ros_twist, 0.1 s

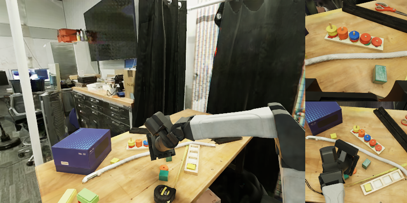R 454 55 61, 71 -37 -60, -46 -89 1, 46. Camera 66 440 447, 71 -66 -25, -69 -73 -4

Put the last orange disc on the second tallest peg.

twist: {linear: {x: -0.035, y: 0.012, z: -0.006}, angular: {x: 0.01, y: 0.02, z: -0.08}}
gripper: {position: 0.046}
